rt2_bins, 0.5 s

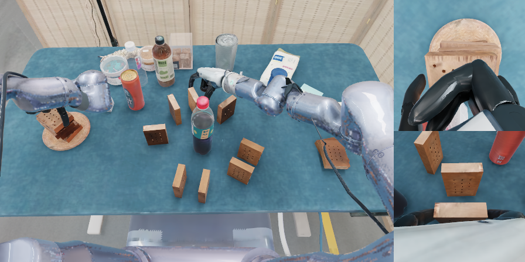R 535 24 81, -30 64 -71, 91 42 0, 65, tips -13 88 125, -24 141 140, -27 79 86, -39 82 70, -56 79 65. L 435 452 98, 0 -1 -100, 57 82 -1, 96, tips 13 76 133, 26 159 138, 30 80 88, 41 82 68, 57 79 64. Camera -3 -5 712, 54 3 -84, 3 -100 -2

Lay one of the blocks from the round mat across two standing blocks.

0 127 128 128 129 128 128 17 127 121 134 129 138 127 128 128 128 128 128 128 128 128 128 128 128 128 129 128 129 149 128 131 126 128 124 129 128 128 128 128 128 128 128 128 128
